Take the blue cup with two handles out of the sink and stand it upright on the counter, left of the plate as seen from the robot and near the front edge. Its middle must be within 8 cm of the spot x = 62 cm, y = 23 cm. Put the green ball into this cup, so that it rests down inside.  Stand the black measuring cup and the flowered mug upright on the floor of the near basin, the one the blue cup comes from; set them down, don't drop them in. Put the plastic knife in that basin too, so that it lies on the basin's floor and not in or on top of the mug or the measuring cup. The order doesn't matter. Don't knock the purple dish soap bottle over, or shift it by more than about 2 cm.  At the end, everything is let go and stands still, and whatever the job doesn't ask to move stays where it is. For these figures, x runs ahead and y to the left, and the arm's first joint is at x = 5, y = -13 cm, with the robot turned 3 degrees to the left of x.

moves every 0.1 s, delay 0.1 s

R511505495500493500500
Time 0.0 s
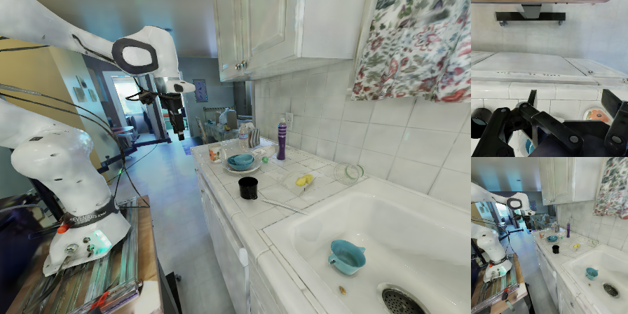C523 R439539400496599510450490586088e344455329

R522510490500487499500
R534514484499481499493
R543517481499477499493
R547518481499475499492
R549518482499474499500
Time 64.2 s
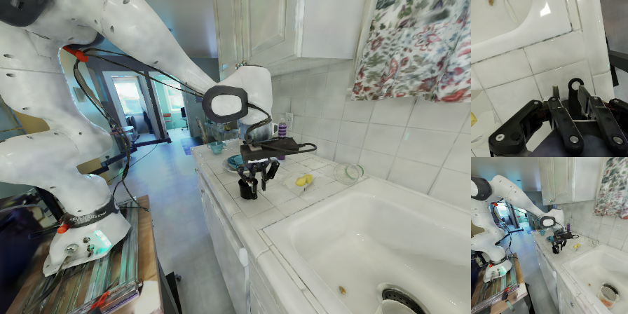C523 R511574357502600503401503488032e406452349

R488487530507507498500
R491487528507506497500
R494487526507506497500
R496487527507506497500
R500487523506504497500
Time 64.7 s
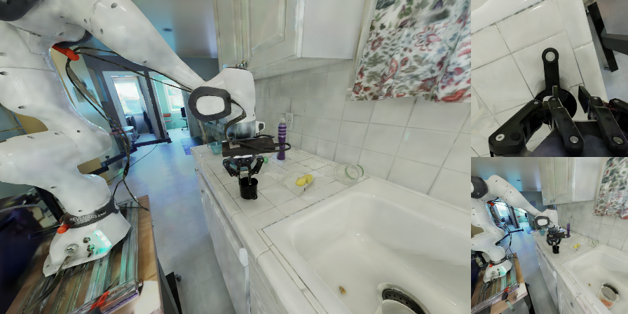C523 R501574366502600508400502496032e398449352

R503487521505504497500
R505487520505503497500
R506487519505503497500
R508487519505503497500
R509487518505503497500
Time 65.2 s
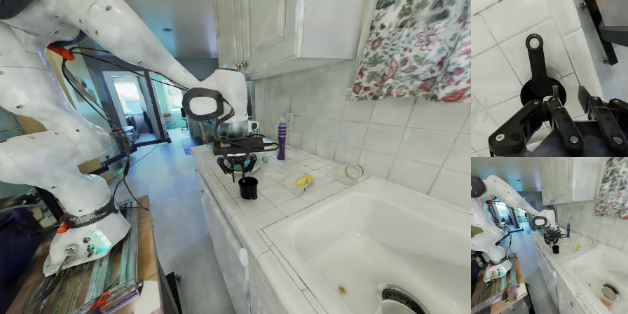C523 R498573369502600509400502499032e395448353

R509487518505503496500
R509487518506503496500
R510487517505502497500
R512487515505501497500
R514487513504501497500
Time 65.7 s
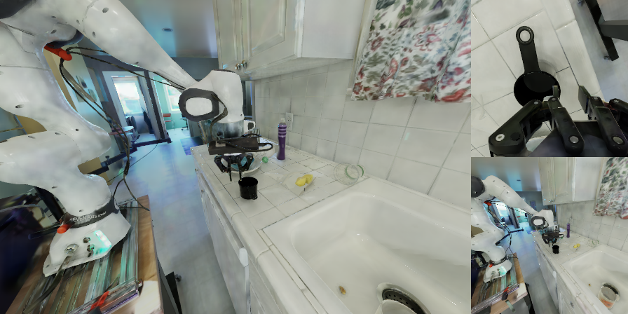C523 R495573372503599510400502501032e392448353

R515487512504501497500
R516487512504501497500
R516487512504501497500
R515488510504500497500
R513491507503499498500
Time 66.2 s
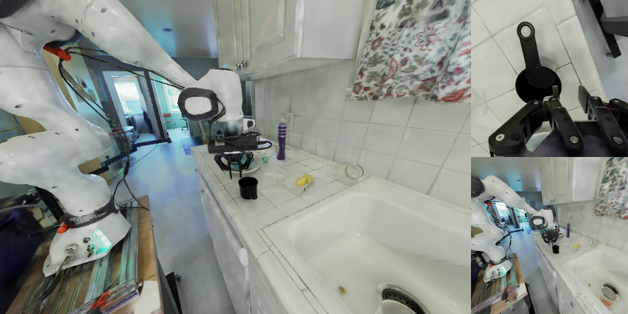C523 R497571374505599513400504503032e392447353

R509495504
R505499501
R502502500
R500504499
R500504499
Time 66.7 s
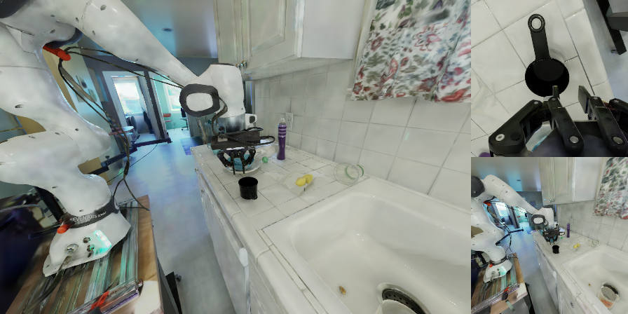C523 R499569375506599514400506502032e392447353

R500503499
R500502499
hold
hold
hold
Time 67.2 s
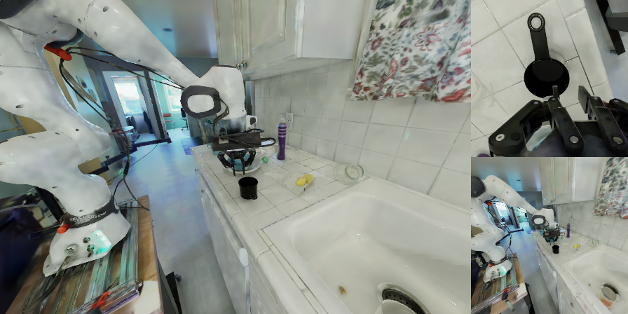C523 R499570375506599514400506502032e394448353

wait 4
R499512501
R499525501
R499536502
R500542502
R500539502
R500533502
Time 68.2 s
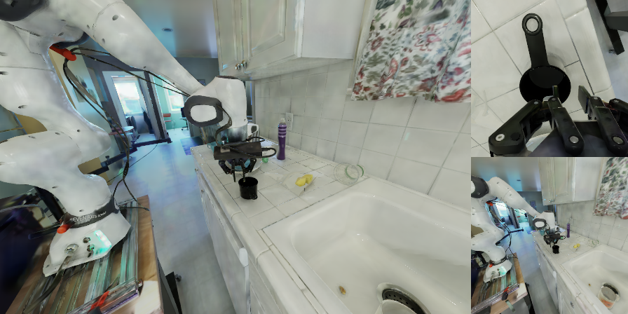C523 R499580375504599515400503502032e398449353

R501521502
R500512502
R500505501
R500500501498500497500
R500500501498500497468
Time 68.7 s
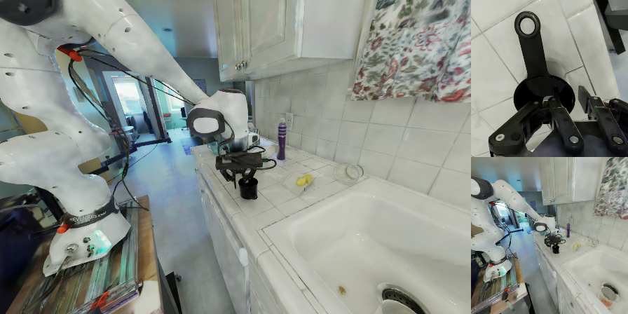C523 R499585375503599516400503503032e403450352

R500500501498500497468
R500500501498500497472
R500500501498500498481
R499500500498500498490
R499500500498500498495
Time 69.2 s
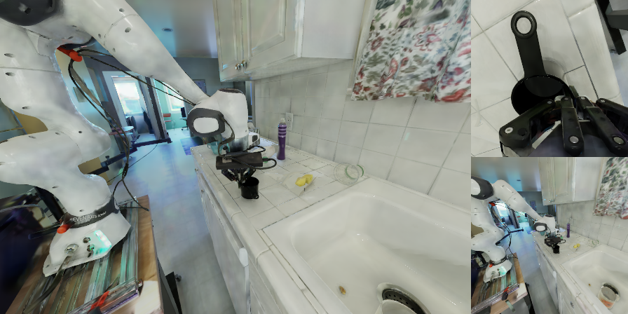C523 R500585376504599515400504502005e403450352

R498500499498500498495
R497500499499501499495
R497500499
R497500499
R497500499
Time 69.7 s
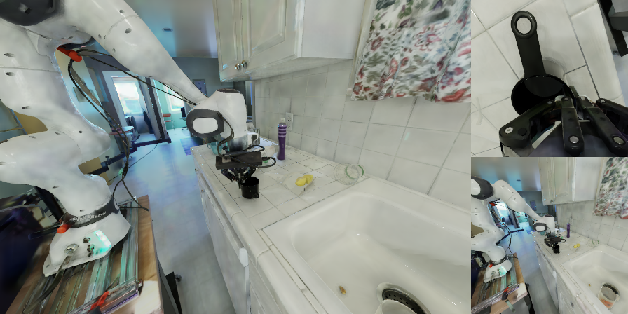C523 R500585376506599514400505502005e403450353

R497500499
R498491499
R499483499
R499469500
R499458500
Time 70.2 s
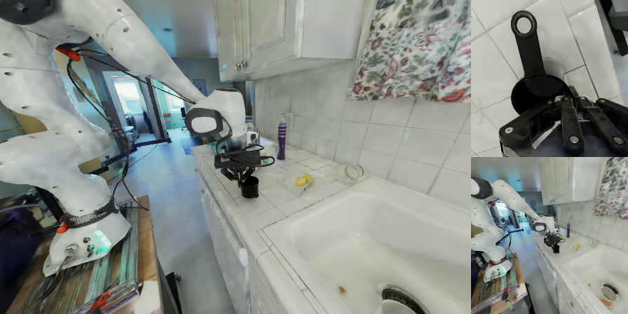C523 R500582375507599514400506503005e400450353

R498464500
R499473500
R500485501
R500494501
R500497501501499503495
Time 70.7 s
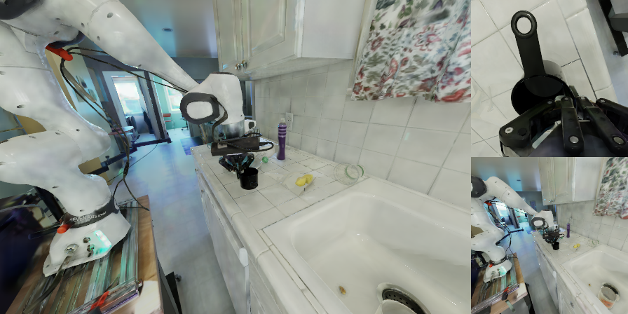C523 R499574375508599513400507503005e394448353

R501498501501499503495
R502497501
R504497501
R504498500
R504500500
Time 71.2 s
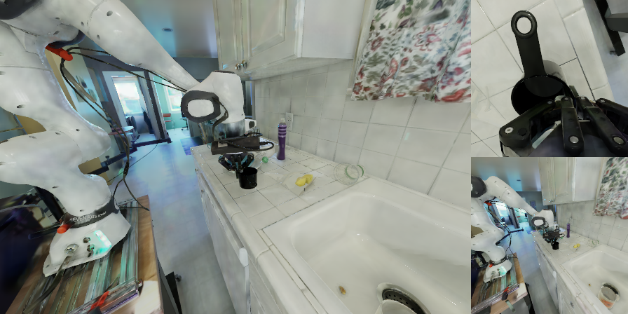C523 R498573375505599513400505502005e394448353

R503502500
R502502501
R501502501
hold
hold
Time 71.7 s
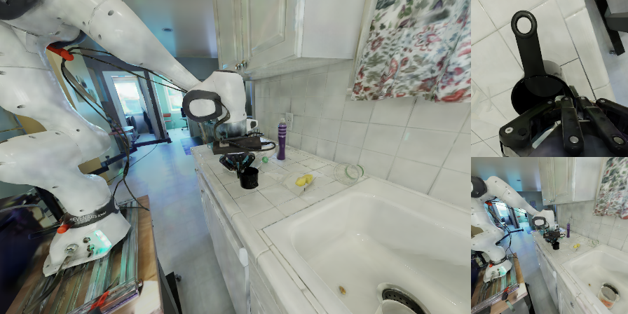C523 R499573375505599514400505502005e395448353

hold
hold
hold
R503488498
R506477496500499500495
R517478488
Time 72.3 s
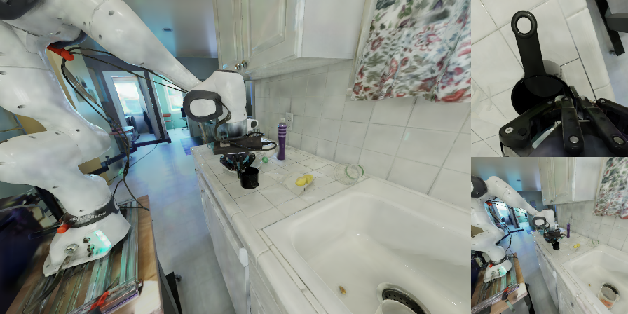C523 R501571375505599514400505501005e396448353

R526483480500498499495
R533492474500498499495
R537501471500497500495
R540507471499497501495
R542510471499497502495
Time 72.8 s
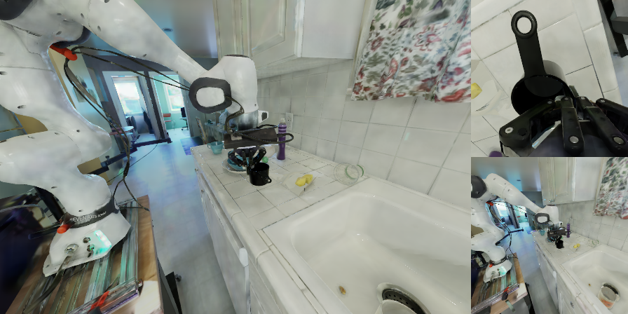C523 R511567367506599516400507499005e400450351

R544510471498496502495
R544510471498496501495
R545509471498496501495
R544509471497496501495
R544509471497496501495
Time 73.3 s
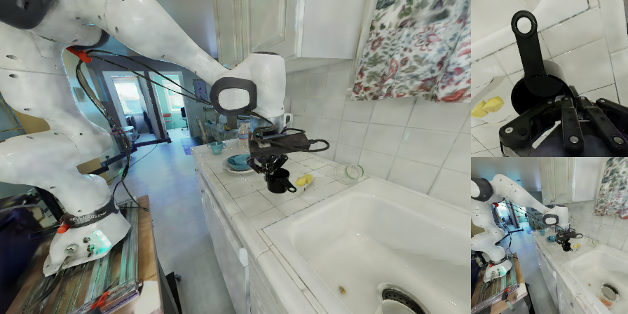C523 R525569357506598517400506496005e413455347

R544509471497497501495
R544509470497497501495
R544509470497497502495
R545509470498496502495
R545509470498496501495
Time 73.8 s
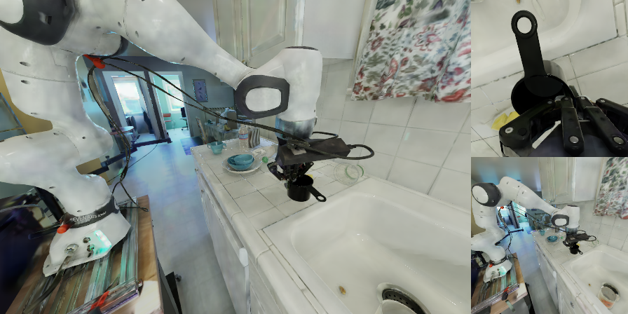C523 R540570348505598517400506493005e425463343

R546511470497496501495
R545513470497497501495
R545518471497497501495
R544522472497496501495
R541530473497496501495
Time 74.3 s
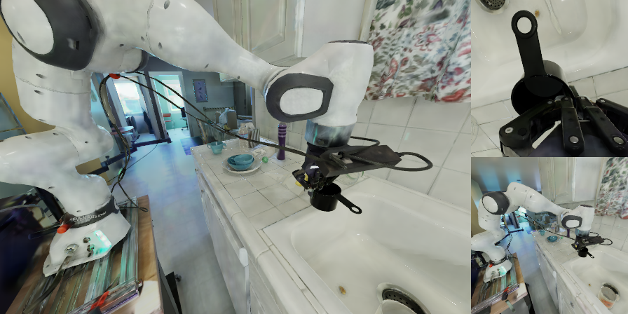C523 R554572338504598518401506489005e436474338

R538536475497496501495
R532544480497496501495
R527548484497496501495
R519552489496497501495
R514553492496497501495
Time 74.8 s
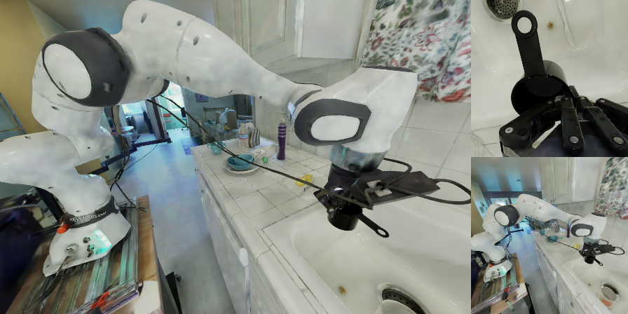C523 R563586331503598518401506484005e446489335

R509553494496497500495
R509552496496497499495
R508552497496497499495
R508553497496497498495
R508553498496497498495
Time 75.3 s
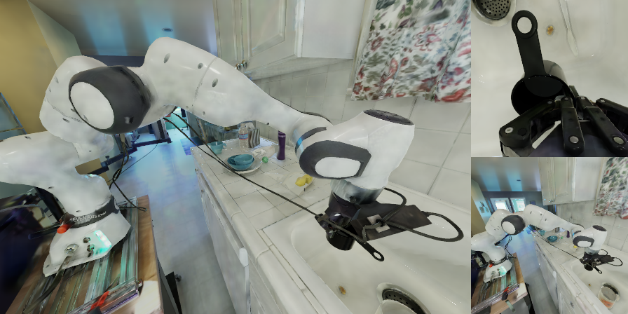C523 R564604330500598519402504481005e451500334

R508554498496497498495
R508554499495497498495
R508553500495497498495
R508540500496497498495
R508537500496497498495
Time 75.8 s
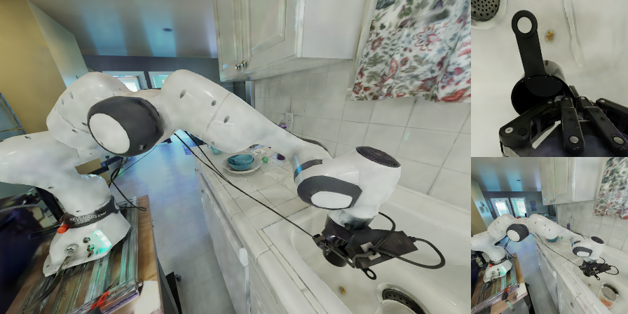C523 R564621330500598519402504479005e454510333

R508532500496498498495
R508531500496498497495
R508527500496499497495
R507525500496499498495
R506522501496499498495
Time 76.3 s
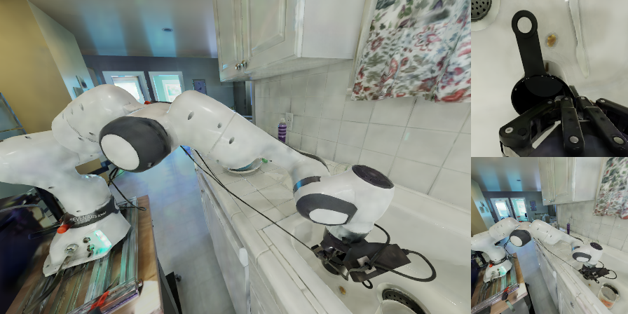C523 R564630330500598519403504478005e455518333

R506520501496499498495
R506518501495499498495
R506518501495499498495
R505514501496499498495
R505515500496499498495
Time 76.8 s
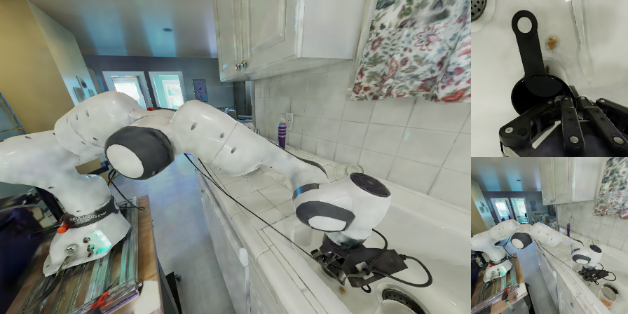C523 R564634330500598519403504477005e455521333

R505515500496499498495
R505514500496499498495
R505512500496499498495
R504510500496499498495
R504508501496499498495
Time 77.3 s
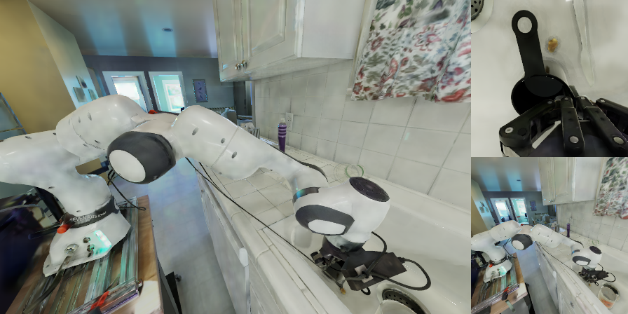C523 R565636330500598519403505477005e455523333

R504508501496499499495
R503507502496499499495
R502505501
R501503500
R500501498
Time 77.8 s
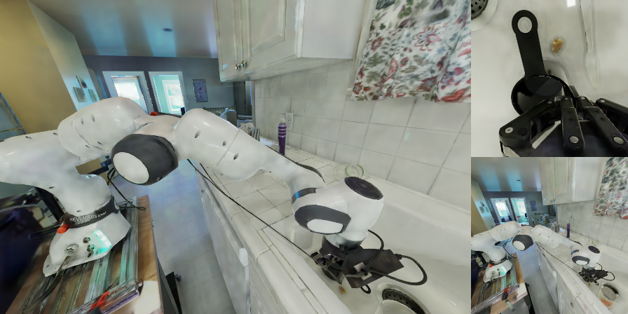C523 R566637331502599516403506475005e456524334

R499501497
R499501497
R499501498
hold
hold
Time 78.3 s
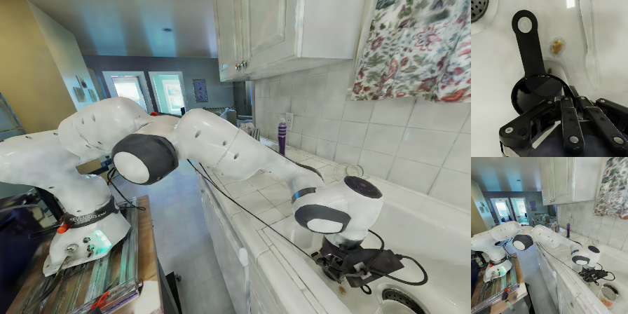C523 R566637330502599515403505476005e456524334

hold
R499501500500500500527
R499501500500500500527
R499501500500500500525
R500499501501500500516
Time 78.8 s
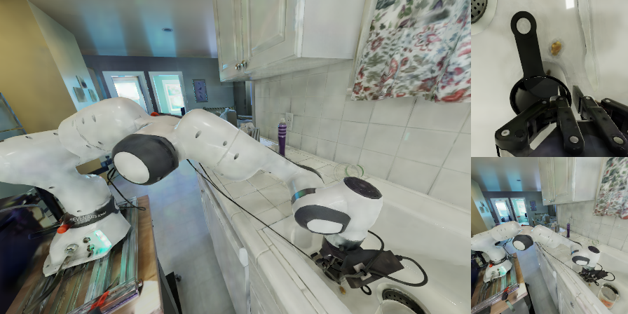C523 R566638330502599515403505476024e456525335

R500497502501500500508
R501497502
R501497502
R501497502
R500497502
R500498502
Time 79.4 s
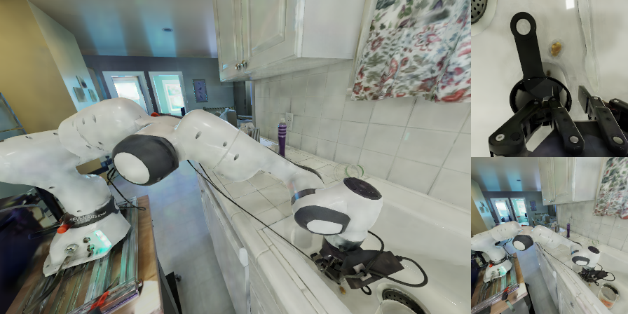C523 R566638330502599514403505476032e456524335

R499498502
R499498502
R499481502
R499463501501501501500
R498449500501505501500
R493443500501508502500
R488443501502510503500
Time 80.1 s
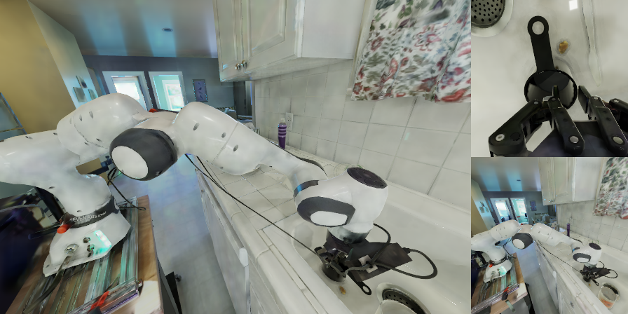C523 R570625330505599514402508481032e455518335

R484446501502512504500
R482449502503512505500
R481450502503513505500
R482451502503513504500
R482451503502513504500
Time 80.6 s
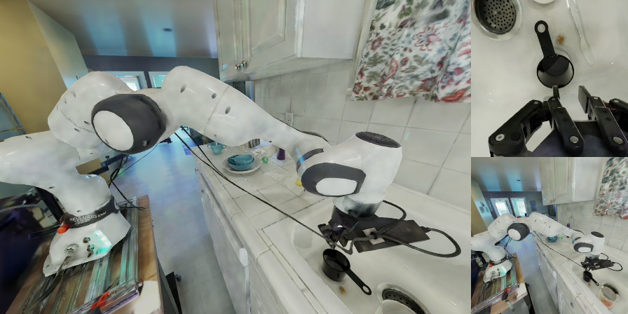C523 R570608330506599514400507494032e453505335

R481451507502514504500
R480452510502515504500
R479454517502515504500
R478457522502516504500
R477462529501516503500
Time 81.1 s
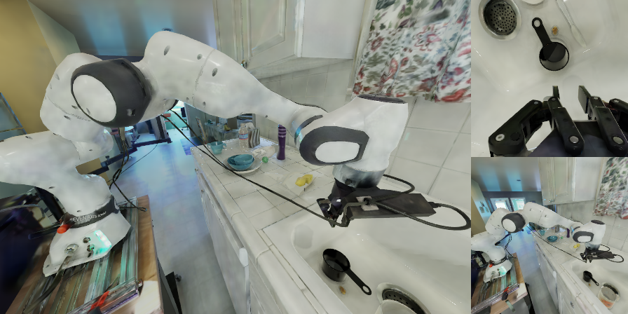C523 R569589336508598516401506514032e448492338

R475466533501516503500
R474472536501515503500
R475476538501515503500
R476480539501515502506
R477484539500515501506
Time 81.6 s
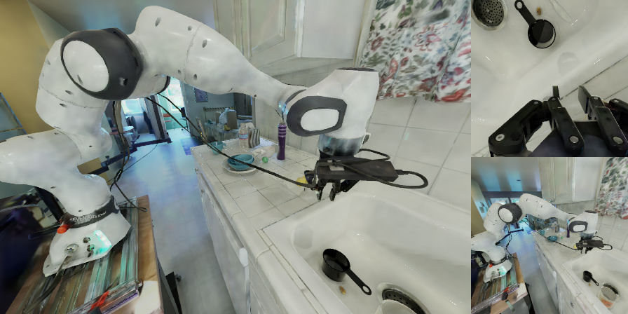C523 R564579350508598515404503529034e444483343

R479486540500515500505
R479487540500515500500
R479487540501514500500
R480487540501514499500
R480489539501514499500
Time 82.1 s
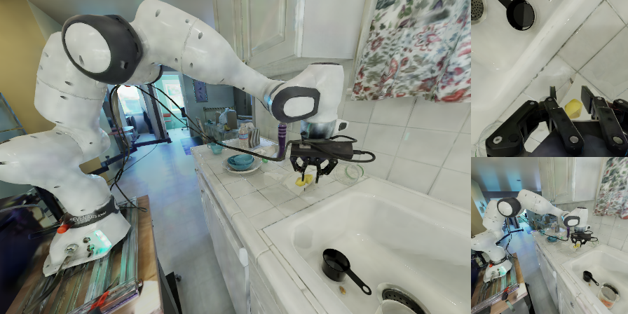C523 R560574367509599514411502545040e439476350

R481490539501515499500
R481492540501515499505
R481493540501515499505
R481495540501515500505
R482496540501514500500
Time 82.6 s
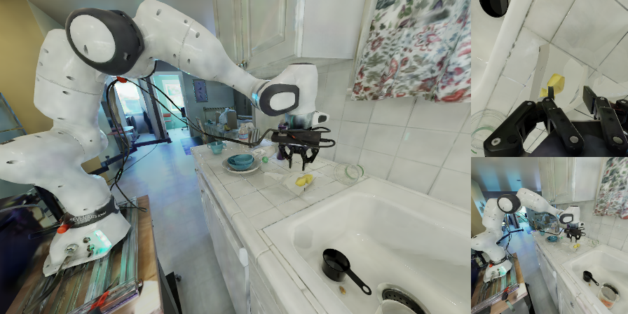C523 R555571385512598514419501559045e435472357

R483497539500514499500
R484498539500514499500
R484500539500514499500
R484502538499514499500
R485503537499514498506
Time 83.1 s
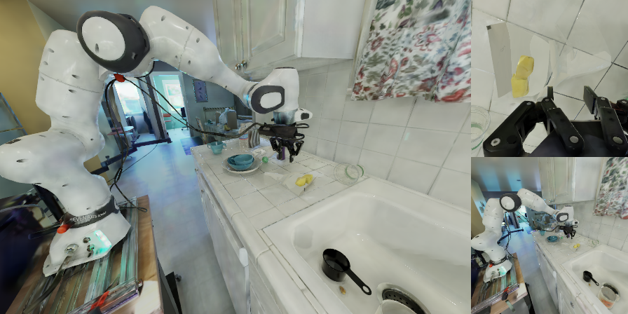C523 R550571404513598514430499572046e432470363

R486505536498514498506
R486506536498514498505
R487508535498514498500
R488509536499514498500
R490511536499513498500
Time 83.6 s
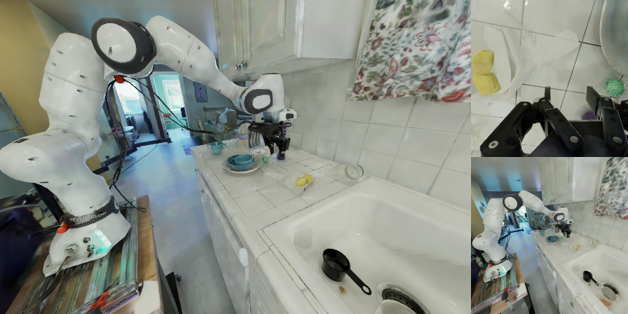C523 R544572423516598512445499584053e430471371

R491513536499513498500
R493514536498513498500
R497512524498510498500
R500510522498509498506
R503509520499508498506
